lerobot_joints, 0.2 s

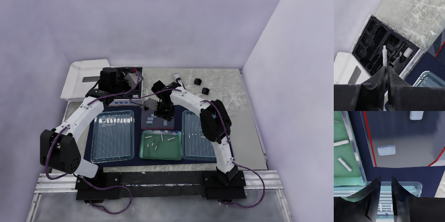R joints 40 122 100 -62 -7 -44, 314 -38 77, 1 17 -98, 100 -9 0, 18. L joints -18 84 67 -14 10 44, 423 171 234, 76 -42 -50, -65 -55 -53, 4. Camera -177 2 965, 52 -3 -86, -2 -100 3
{"right_j1.pos": 39.9, "right_j2.pos": 121.7, "right_j3.pos": 100.0, "right_j4.pos": -61.6, "right_j5.pos": -7.4, "right_j6.pos": -43.9, "right_grip.pos": 21, "left_j1.pos": -18.4, "left_j2.pos": 84.5, "left_j3.pos": 67.5, "left_j4.pos": -13.8, "left_j5.pos": 10.4, "left_j6.pos": 43.8, "left_grip.pos": 5}

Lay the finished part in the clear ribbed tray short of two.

{"right_j1.pos": 41.5, "right_j2.pos": 127.9, "right_j3.pos": 105.0, "right_j4.pos": -61.2, "right_j5.pos": -9.2, "right_j6.pos": -51.0, "right_grip.pos": 22, "left_j1.pos": -14.4, "left_j2.pos": 87.4, "left_j3.pos": 73.1, "left_j4.pos": -27.3, "left_j5.pos": 6.5, "left_j6.pos": 35.6, "left_grip.pos": 0}
